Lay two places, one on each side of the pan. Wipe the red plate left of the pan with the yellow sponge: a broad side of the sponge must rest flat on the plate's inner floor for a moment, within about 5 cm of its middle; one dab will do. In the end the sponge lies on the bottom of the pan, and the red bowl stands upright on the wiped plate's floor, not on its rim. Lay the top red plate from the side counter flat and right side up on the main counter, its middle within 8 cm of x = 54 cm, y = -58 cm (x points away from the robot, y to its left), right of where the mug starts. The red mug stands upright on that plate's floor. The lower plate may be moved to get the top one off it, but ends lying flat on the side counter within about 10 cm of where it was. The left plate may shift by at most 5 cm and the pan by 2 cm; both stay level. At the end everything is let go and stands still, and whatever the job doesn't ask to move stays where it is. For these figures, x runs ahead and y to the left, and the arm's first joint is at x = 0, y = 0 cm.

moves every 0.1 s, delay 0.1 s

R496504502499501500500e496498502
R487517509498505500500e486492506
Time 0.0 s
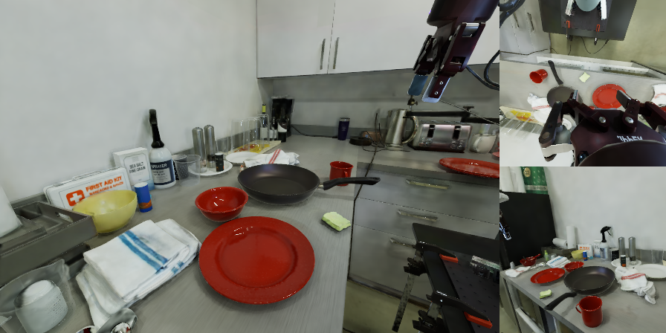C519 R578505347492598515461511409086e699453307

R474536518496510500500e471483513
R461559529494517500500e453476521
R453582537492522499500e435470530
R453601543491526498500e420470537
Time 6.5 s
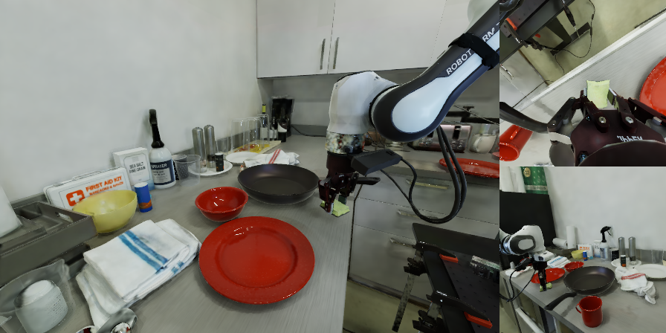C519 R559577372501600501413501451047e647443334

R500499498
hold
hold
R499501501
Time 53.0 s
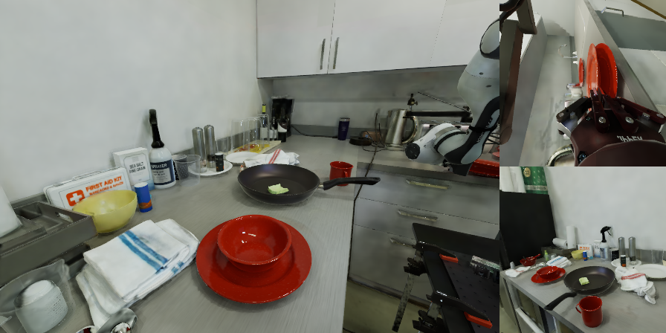C519 R754574468596519518482598494005e674466385

R506495511503499500496
R502487510503499500496
R498478509503499500496
R492471507503499500496
R486467505
R487474502
R490482500
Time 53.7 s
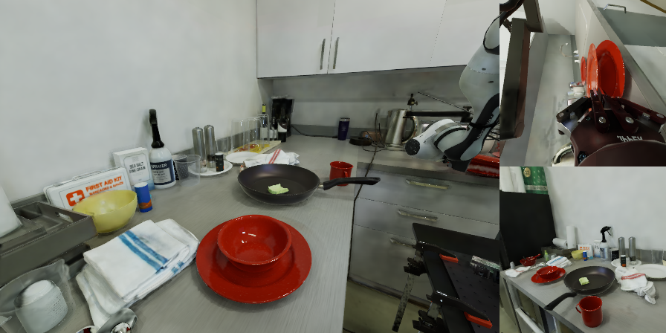C519 R753569470596519520482598496005e673464383

R495489498
R498493498
R499495499
R500494501
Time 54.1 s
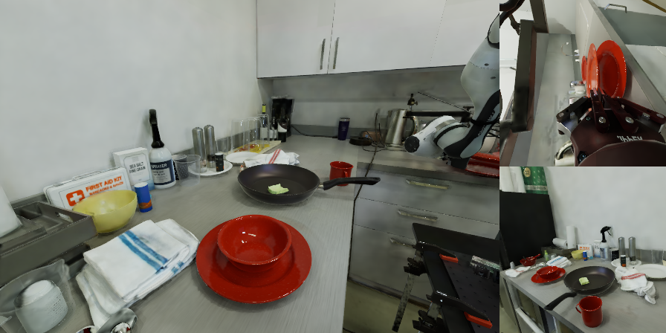C519 R751566469596519520481598496005e672462381

R500494501
R500494502
R500496501
R501498501
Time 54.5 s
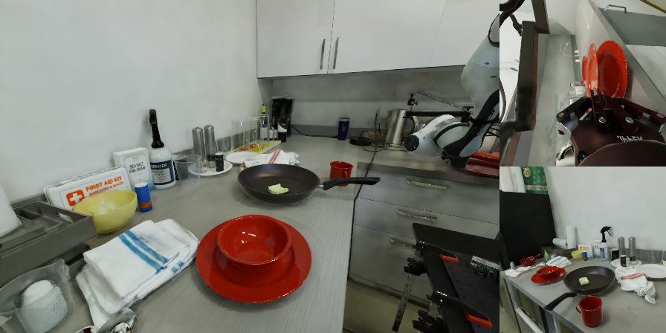C519 R750565469596519520481598496005e672462380

hold
hold
hold
hold
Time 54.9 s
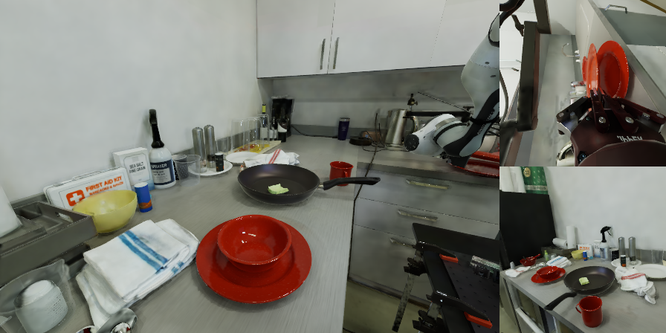C519 R751565469596519520482598496005e672462380

hold
hold
hold
hold
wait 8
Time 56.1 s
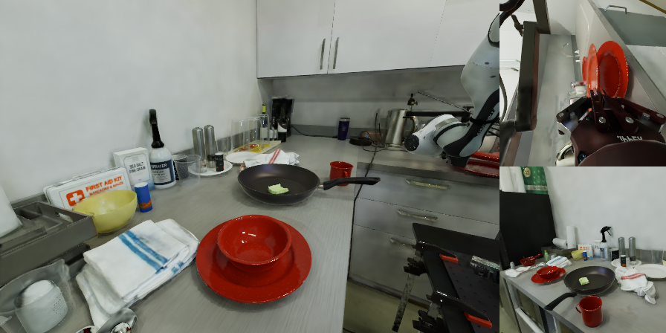C519 R751565469596519520482598496005e671462380

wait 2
R492500508500497501496e499499499
R468501525500488502496e495497497
R431502547500475504496e490493494
R386501568500461506496e484489489
R404498552500468505496e487489488
R376495548500461506496e484484482
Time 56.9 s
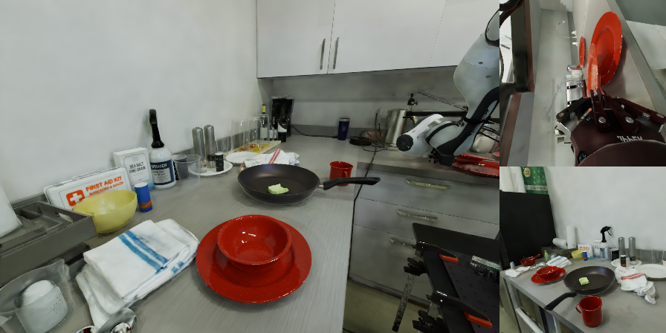C519 R732567484589523540480597490005e669462380

R348493539499453507496e482480476
R379494524499462507496e488482477
R355492510498457507496e485480473
R340491494496453506496e484479470
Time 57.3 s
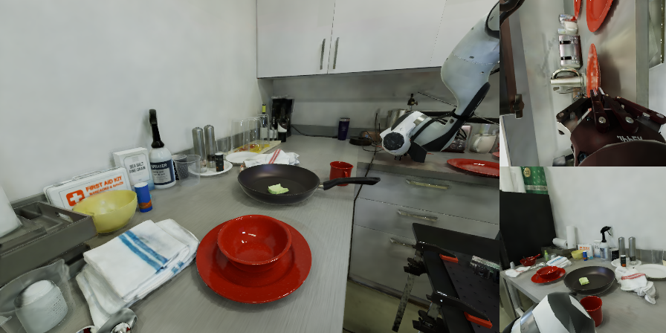C519 R691567499564528572481596479005e663459378

R377492488497463505496e489482474
R371492473496462503496e487481472
R378493462495463502496e488482471
R385495456495463501496e490483472
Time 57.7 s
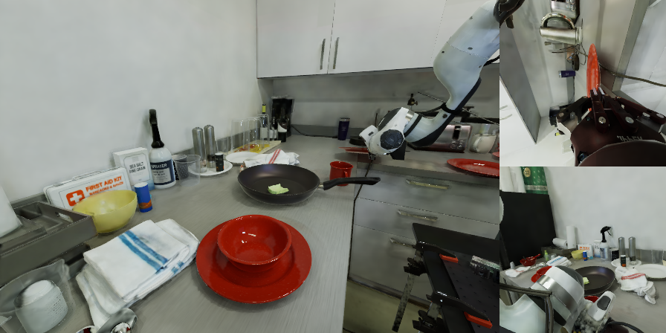C519 R649567499529533590490594468005e659456373

R414494459496472501496e492485475
R453493469498483501496e496488479
R484494479498492502496
R500494486499497503496
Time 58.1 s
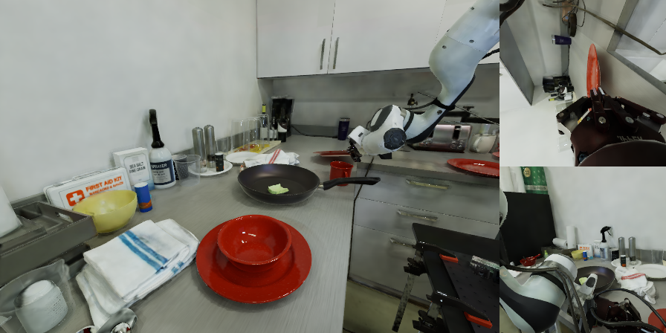C519 R622567492505537593500593463005e655454369

R503495489499498503496
R503495489499498503496
R503495489499498503496
R503495490500499503496
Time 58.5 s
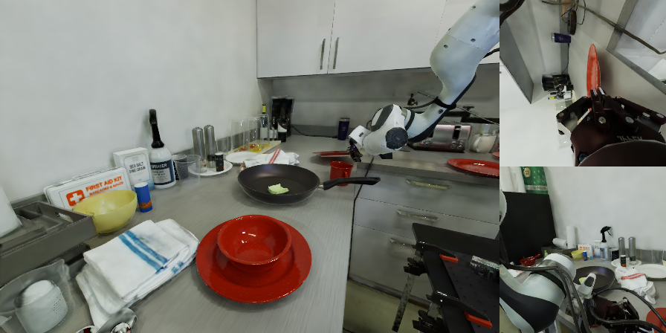C519 R622567491503537593501593463005e655453368

R502495493
R500496496
R498498498
R498500500
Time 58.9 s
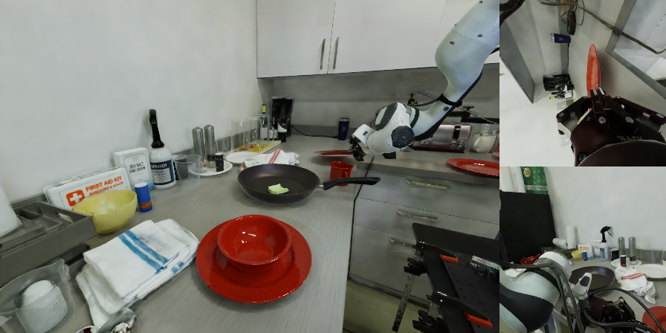C519 R623565488502537593499593463005e656452366

R498502502
R499502502
R500502503
R500502503
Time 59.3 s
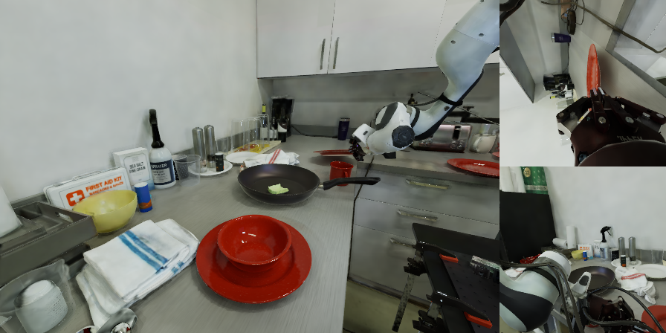C519 R623565488502537593499593463005e656451366

R499502502
R499502502
R499502502
R499502502
R499502502
R499502503
R499501503
R499500503
R500499502
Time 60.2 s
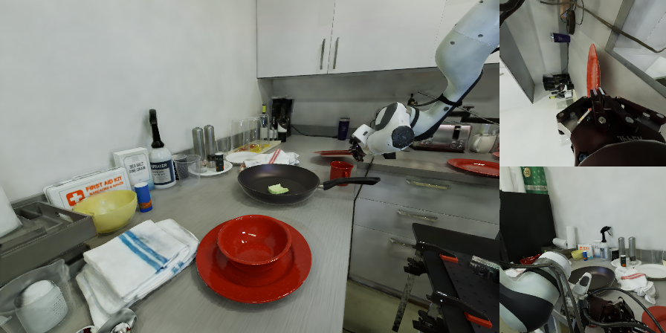C519 R623565488502537593499593463005e656452366

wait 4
R500500500
R500501500
R500506500
R500511500
R500512500
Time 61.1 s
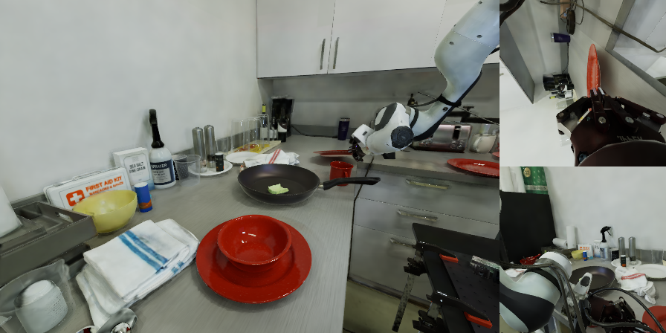C519 R623566488502537593499593463005e656452367

R500512500
R499510500500500500514
R499510500499500500508
R499513498499500501517
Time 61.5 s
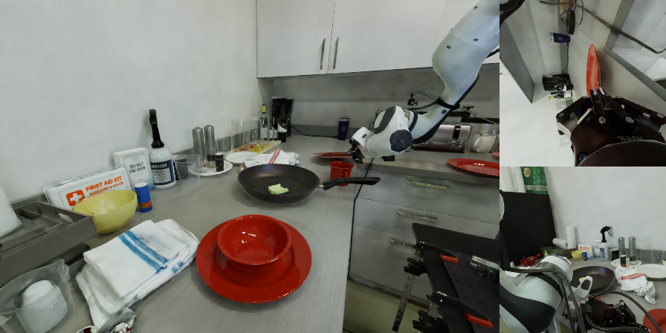C519 R623568489502537593499593463010e656453368

R499517497499500501507
R499529493499500501510
R499539490
R499536489
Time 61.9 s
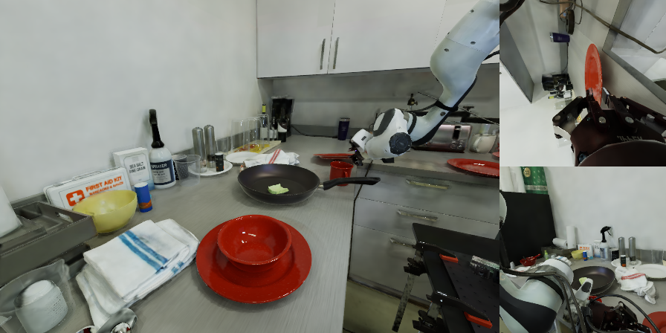C519 R623571489502536593500593464024e656454370

R499532485
R499526482
R499516477
R499510473
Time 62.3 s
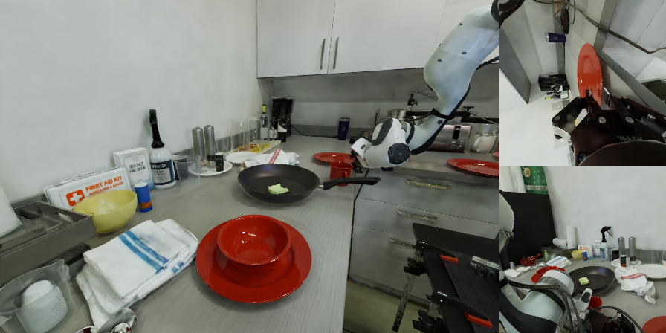C519 R623579487502537593499593463025e656457375

R499506475
R500496472
R501487469
R503487472
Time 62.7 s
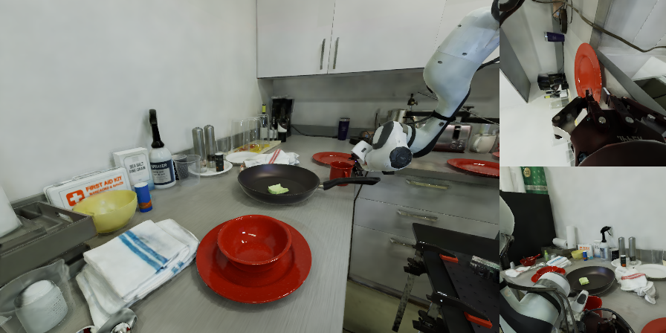C519 R622580483501537593499593463025e655457374

R504490476
R505496480
R505501483
R505504485497502501500
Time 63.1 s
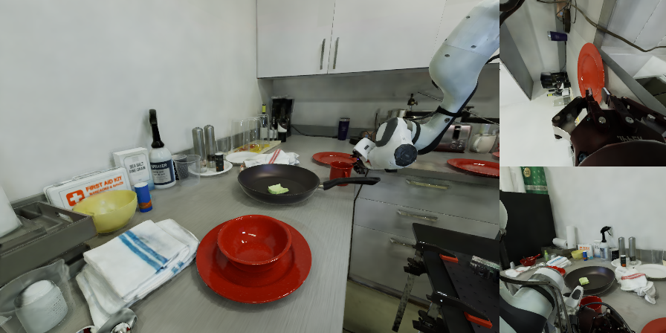C519 R622576480501535594500594465025e655454370

R504504487497502500500
R503502492
R502500496
hold
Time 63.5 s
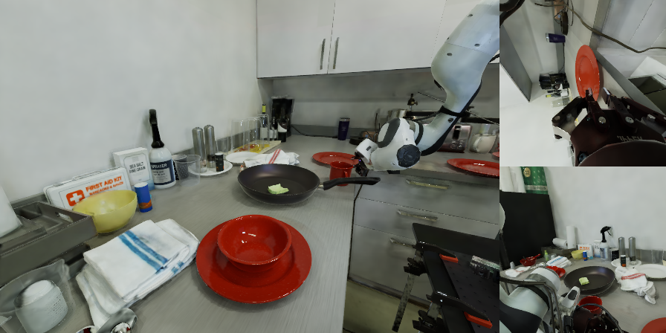C519 R622577477502537593499593463025e655453368

hold
R501501502
R500502502
R499502502
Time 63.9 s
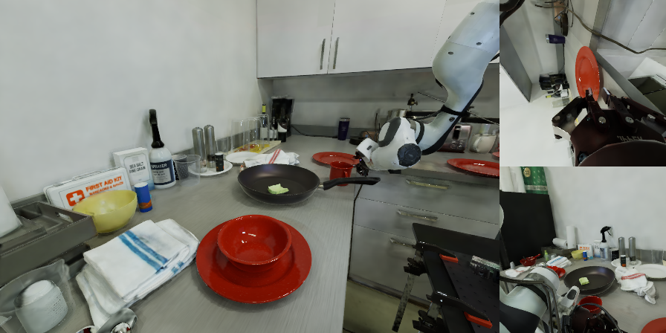C519 R623577476502537593499593463025e655453367

R498501502
R498501502
R499501502
R499501502
R499501502
R499501502
R500501501
R500502501
R500502501
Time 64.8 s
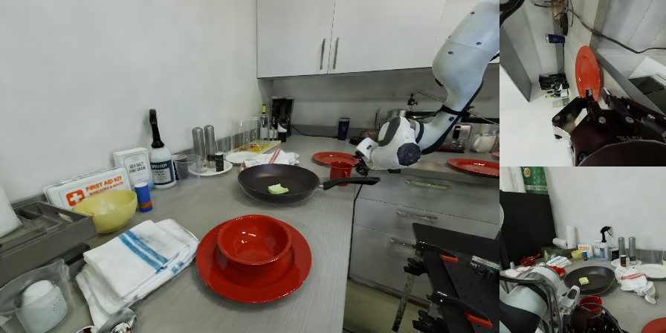C519 R623577477502538593499593462025e655453367

R500502501
R500502501
R500502500
R497494497494502502500
R494486493489504504500
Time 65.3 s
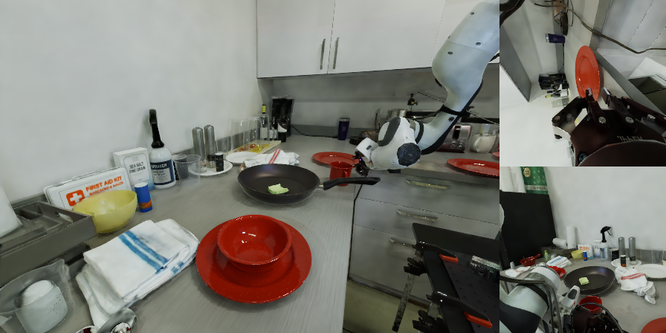C519 R623577476502538592499592462025e655452367

R491475490484506505505
R489465487481507505505
R489461484480507506507
R490461483480508506500
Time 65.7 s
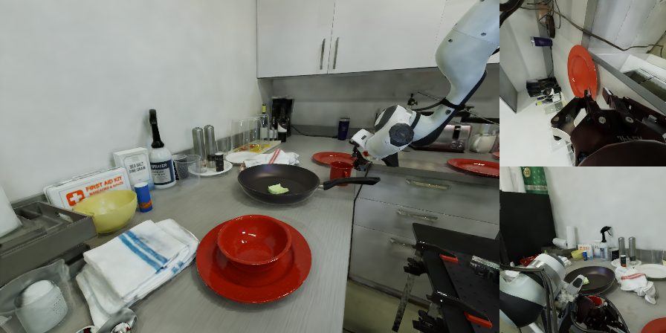C519 R619574474506555583491583445030e655450363

R491467481480508506500
R493474481480507505500
R498483484486505503500
R499489480485505502500
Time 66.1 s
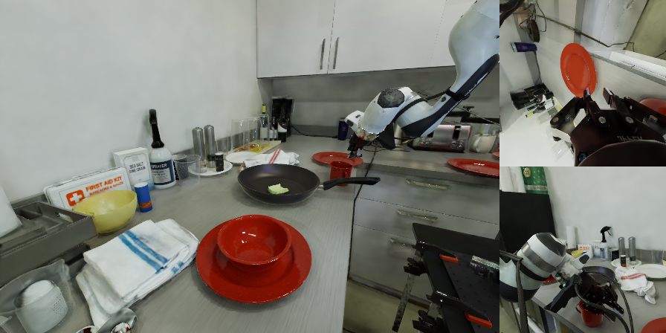C519 R613564471507572569480569430033e656447355

R500494477484506502500
R500497476485505501500
R496498471483505501500
R495500467481506501500
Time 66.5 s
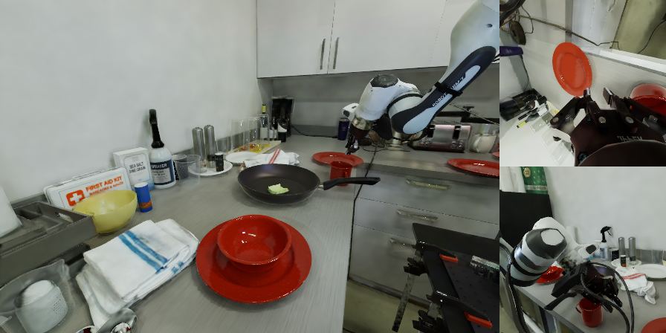C519 R609561469505582557473557422033e655446352

R494503463478508501500
R493504462476508501500
R492504463475508500500
R493504467476508500500
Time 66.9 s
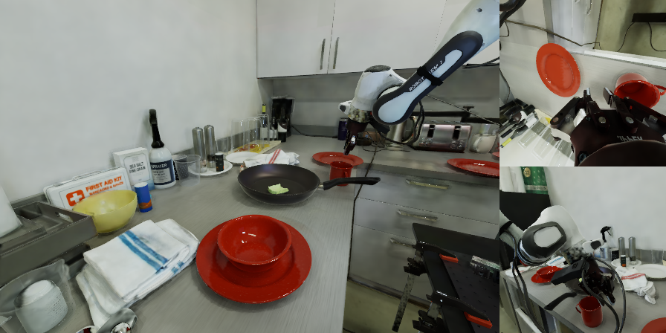C519 R605560462503592540464538415033e654445349

R496504474481506499500
R497505478482505500500
R497507479482505500500
R497508480482505500500
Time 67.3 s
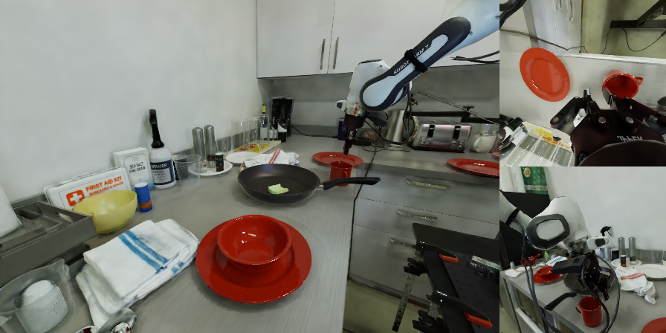C519 R602559457502597524458522412033e653445349

R497508483485504500500
R496507483485503500500
R497507482484504500500
R497506481483504500500
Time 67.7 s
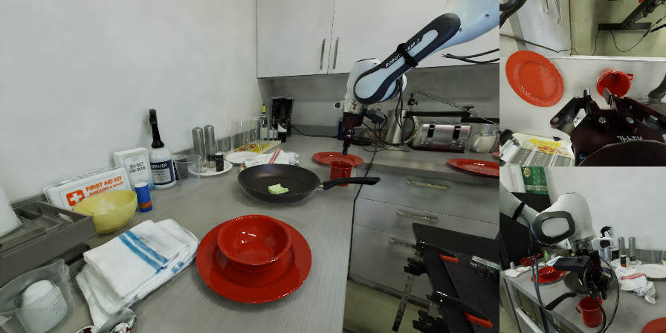C519 R600560455499599513454511412033e653446351

R498506483485503500500
R500506486489502499500
R502506488492501498500
R504505488493500497500
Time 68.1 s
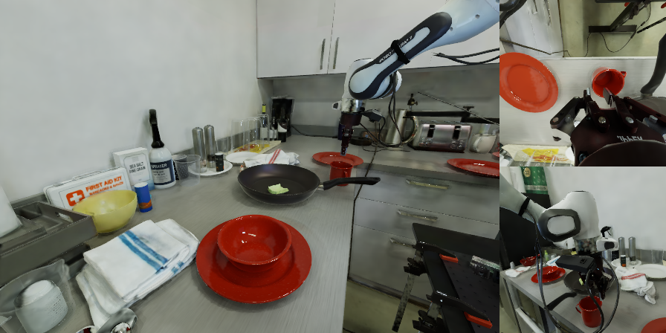C519 R598560453497600504451502413033e652447354

R505505487494500497500
R505504487494500497500
R504503489495500498500
R504502493497501499500
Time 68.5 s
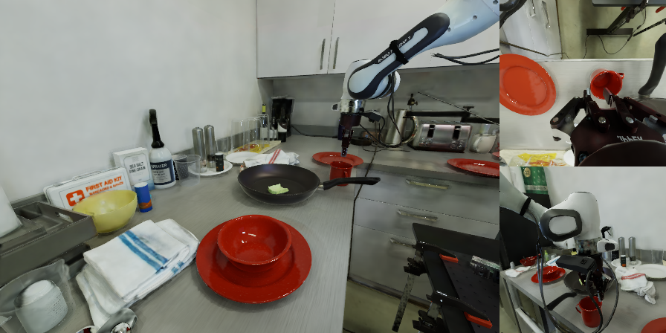C519 R598561452499600500452500412033e652447355

R503501497
R502501499
hold
hold
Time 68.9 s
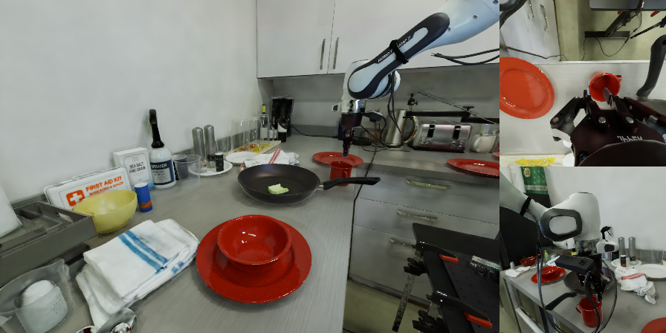C519 R599561450499600498451498413033e652447355

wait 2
R499508505
R497516509
R497523509
R497529510
R498531510
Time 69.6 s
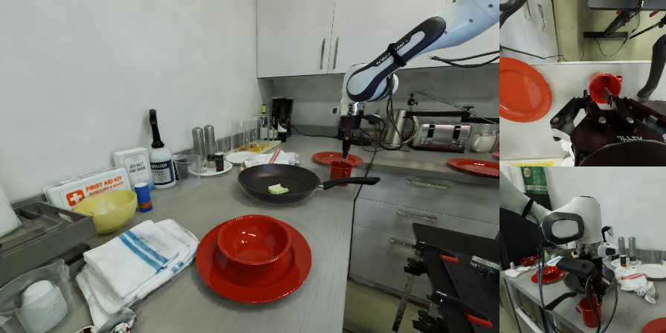C519 R599565450499600496451496413033e652448358

R499532510503500499500
R501527509504500499500
R501522508504500498500
R502514507504501498467
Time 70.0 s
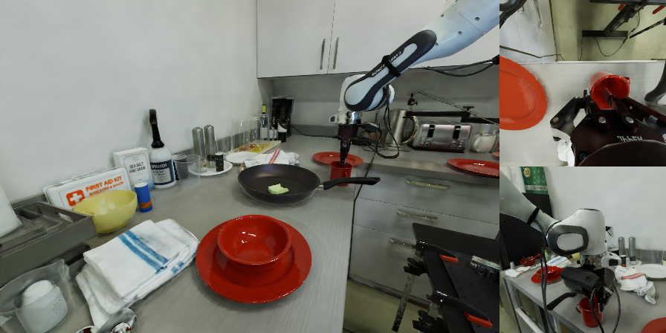C519 R598573451498600495452494413033e652451363

R502509507505501498467
R502505507505501498470
R502503507505501498480
R502503506504501499490
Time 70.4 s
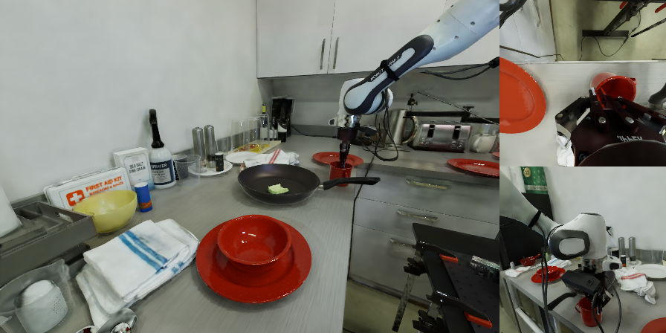C519 R598575451498600495452494413008e652452365

R502502505504501499495
R502502505504501499495
R502501504504501499495
R502500502503500499495
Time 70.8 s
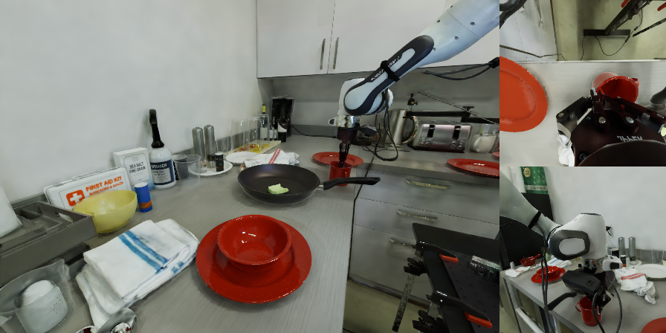C519 R598575452498600497451496413005e652452365

R502500500
R502494499
R502488498
R502472498
R502457498
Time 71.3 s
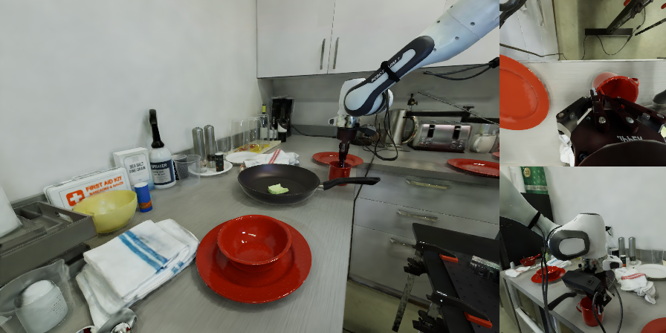C519 R598575453499600498451498413005e652451364

R502459497
R502467495
R501479492
R501488491497500500495
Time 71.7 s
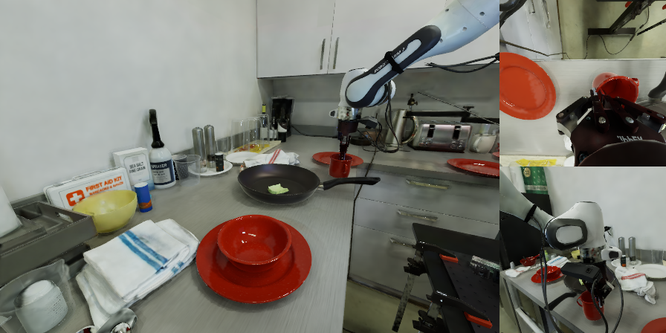C519 R598567455500600502451501413005e652449360

R500492492496500500495
R500493492496500501495
R499492494
R499493497
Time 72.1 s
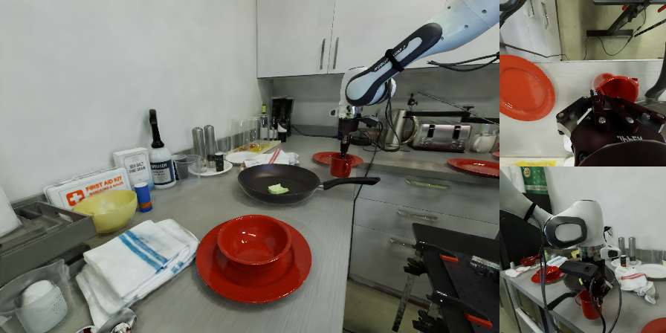C519 R598566453500600499451499413005e652449360

R500494499
R500497500
hold
hold
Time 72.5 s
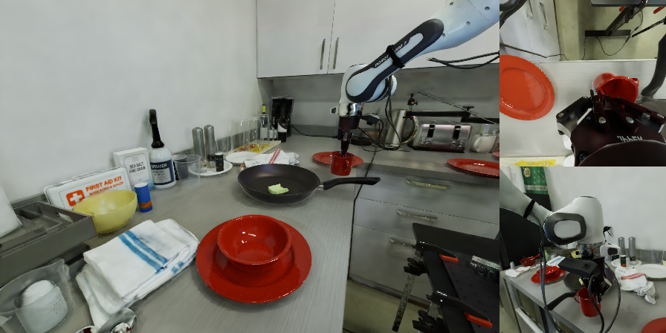C519 R598564453499600498451498413005e652449359

R500502500
R500502500
R500502500
R500502500
R500502500
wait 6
